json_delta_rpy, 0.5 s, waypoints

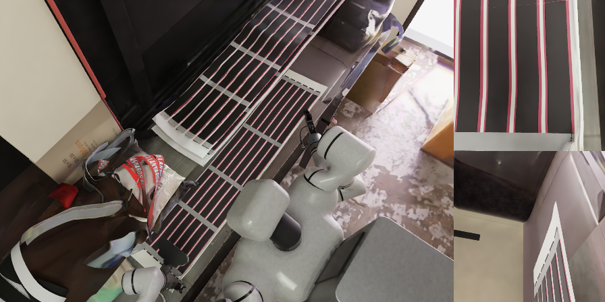R 187 -598 46, 64 -73 -23, -33 1 -94, 10. L 202 214 40, -6 -14 -99, -100 2 6, 9. Camera 11 203 1242, 25 -35 -90, -81 -58 0

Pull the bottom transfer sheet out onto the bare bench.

{"right": {"position": {"x": -0.9, "y": -0.5, "z": -9.1}, "rotation": {"roll": -0.1, "pitch": 0.7, "yaw": -0.4}, "grip": 0.00}, "left": {"position": {"x": -0.1, "y": -0.3, "z": -10.1}, "rotation": {"roll": 0.5, "pitch": -0.1, "yaw": 0.0}, "grip": 0.00}}
